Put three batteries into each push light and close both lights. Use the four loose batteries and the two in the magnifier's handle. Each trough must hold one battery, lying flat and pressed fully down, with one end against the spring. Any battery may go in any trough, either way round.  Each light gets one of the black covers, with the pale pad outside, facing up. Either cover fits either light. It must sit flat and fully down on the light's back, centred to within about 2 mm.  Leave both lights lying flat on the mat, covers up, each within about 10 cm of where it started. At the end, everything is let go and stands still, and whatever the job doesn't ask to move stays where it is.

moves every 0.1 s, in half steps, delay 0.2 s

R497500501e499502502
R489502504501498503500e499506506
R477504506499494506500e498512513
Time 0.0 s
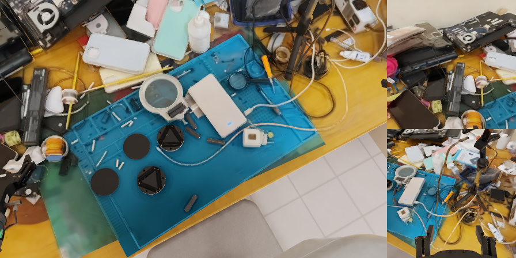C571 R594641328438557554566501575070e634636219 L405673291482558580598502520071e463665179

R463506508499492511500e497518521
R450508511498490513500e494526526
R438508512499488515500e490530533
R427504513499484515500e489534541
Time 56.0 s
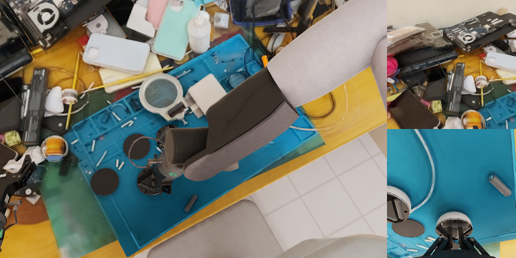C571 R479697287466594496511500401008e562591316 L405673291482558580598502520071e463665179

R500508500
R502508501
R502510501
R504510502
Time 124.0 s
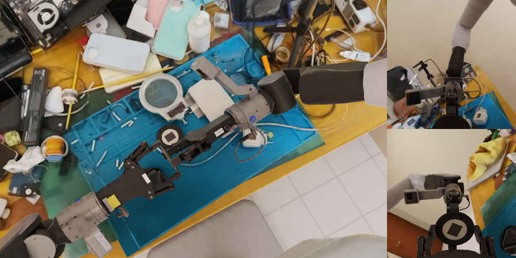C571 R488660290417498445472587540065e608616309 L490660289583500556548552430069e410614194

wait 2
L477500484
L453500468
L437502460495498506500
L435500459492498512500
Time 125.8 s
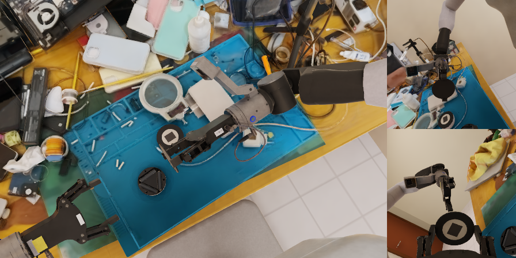C571 R488660290417498445472587540065e608616309 L461658269579529553535549420069e415599166

L493484496496500509500
L490480493490500515500
L492480498497500512500
L497488501
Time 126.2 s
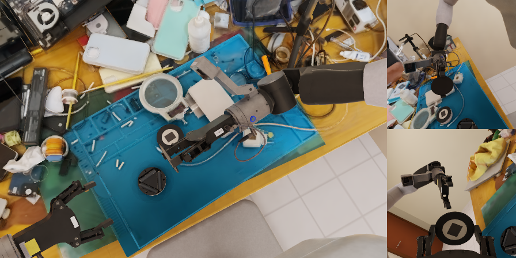C571 R488660290417498445472587540065e608616309 L459656267577538552532547418069e416598163

hold
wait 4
R497500496502498501500e497500501
R495502487508492502500e489500504
R492506471514486503500e480498510
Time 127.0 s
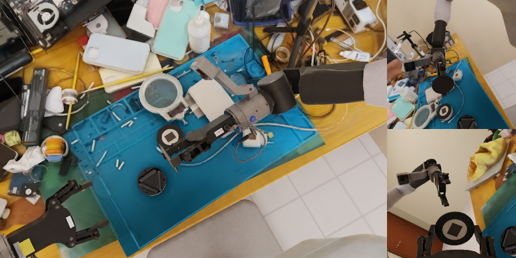C571 R488660290417499445472587540065e607616309 L458654267576539552531548418069e417597161

R487508458522478504500e469494514
R488514447530470503500e458492517
R485520444536466504500e450490520
R489526441541460507500e443486521
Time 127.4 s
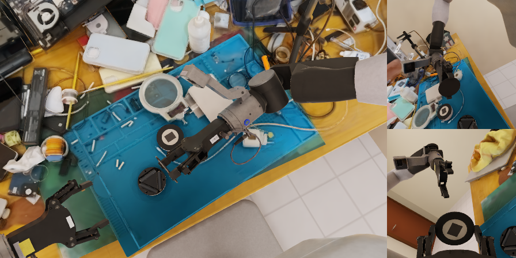C571 R486663282426507433463579549065e601615312 L458654267576539552531548418069e417597161

R492532443547456508500e434482521
R495540451552452508500e429476519
R497546461556448508500e423472516
R499550475558446508500e421468512
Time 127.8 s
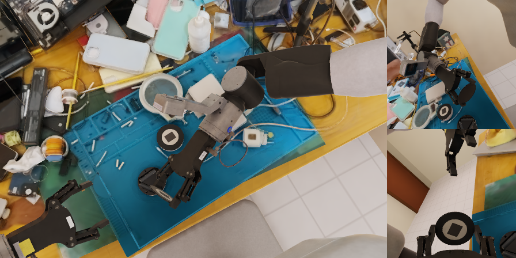C571 R486671271448530420444559558065e589612315 L458654267576539552531548418069e417597161

R498550490560446509500e418462509
R498552508561446507500e419458503
R497548525564446507500e420456499
R491542542564446507500e423454494
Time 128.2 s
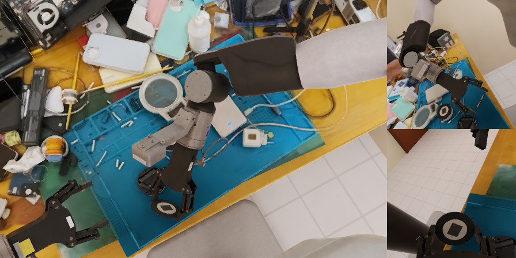C571 R486683268476563426420530551065e574605317 L458654267576539552531548418069e417597161

R483530552561448507500e426454488
R477522560559452507500e430454484
R475512566556454505500e435456482
R472502566552458503500e442460478
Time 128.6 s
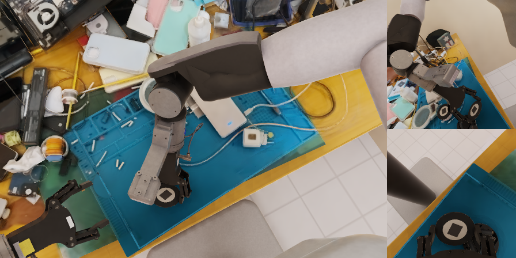C571 R484691279495590456404507527065e560597315 L458654267576539552531548418069e417597161

R467494562547464503500e449464477
R469488554541470502500e457470479
R474486545533476501500e467476482
R478488532524482501500e476482486
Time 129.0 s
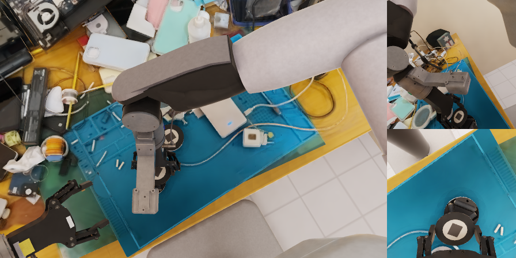C571 R479691293500599488400500502065e550590312 L458654267576539552531548418069e417597161

R488492516513488500500e485488490
R497498505504496500500e495494497
hold
hold
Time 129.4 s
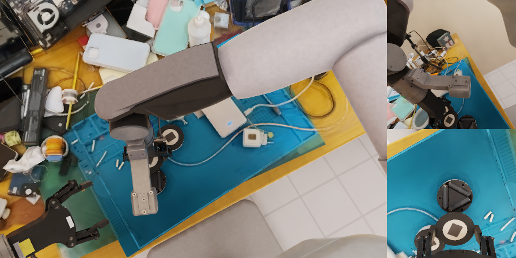C571 R476690297500600500400500493065e546587309 L458654267576539552531548418069e417597161

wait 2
R502504487
R502508477
R502510470
R503510466
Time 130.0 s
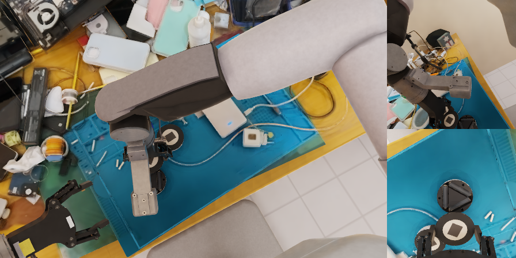C571 R476690296500600500400500494065e546587309 L458654267576539552531548418069e417597161

R503510466
R503512466
R503512466
R502508472
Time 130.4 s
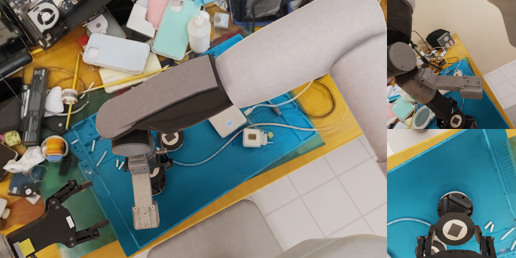C571 R476692290500600500400500494065e545588309 L458654267576539552531548418069e417597161

R501512480
R500518487
R501518489
R502516496
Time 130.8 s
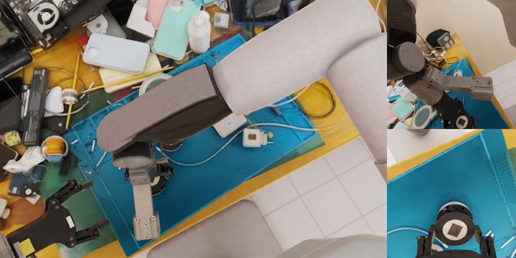C571 R477694286500600500400500494065e544589308 L458654267576539552531548418069e417597161

R499512497e503520504
R501512498e503522504
R500510496
R501506498
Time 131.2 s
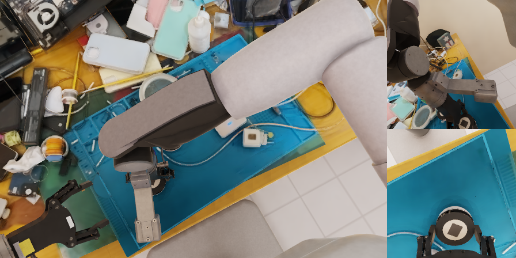C571 R477696286500600500400500493065e543591308 L458654267576539552531548418069e417597161

R500504500500500500514
R500502500500500500505
hold
hold
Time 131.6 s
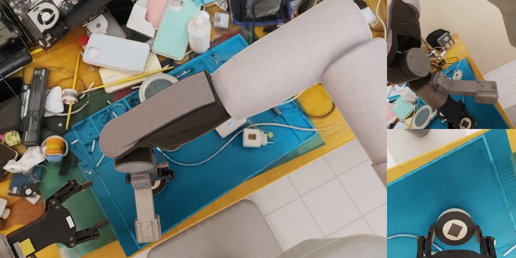C571 R477697286500600500400500493068e543592309 L458654267576539552531548418069e417597161

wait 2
R500486500
R500472500
R497430510
R497398521
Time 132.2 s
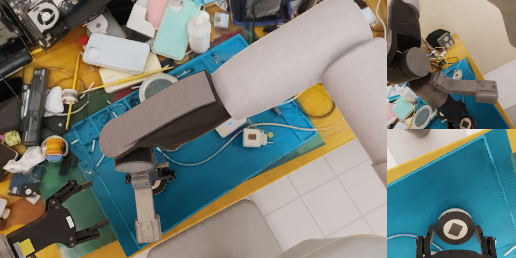C571 R477696286500600499400500493069e544591309 L458654267576539552531548418069e417597161

R492426521
R495472511
hold
hold
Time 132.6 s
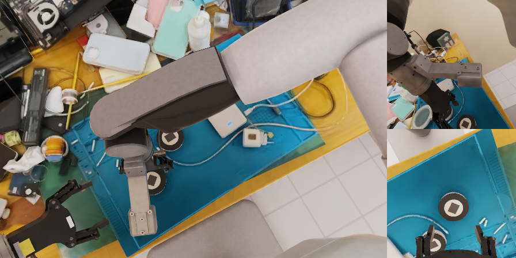C571 R476683288500600500400500494069e547584309 L458654267576539552531548418069e417597161

hold
hold
hold
hold
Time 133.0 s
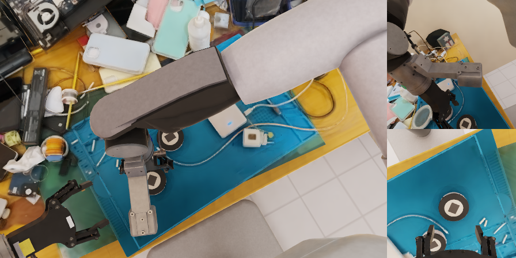C571 R476682288500600500400500493069e547584309 L458654267576539552531548418069e417597161

hold
hold
hold
hold
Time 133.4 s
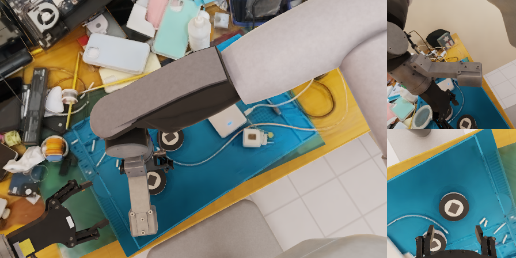C571 R477682288500600500400500493069e547584309 L458654267576539552531548418069e417597161

hold
hold
hold
hold
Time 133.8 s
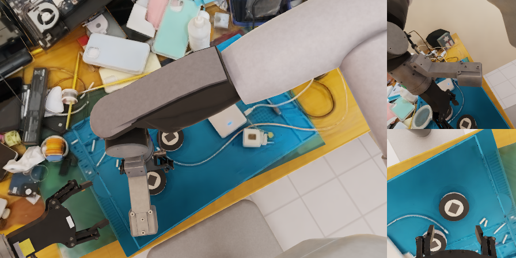C571 R477682288500600500400500493069e547584309 L458654267576539552531548418069e417597161

done
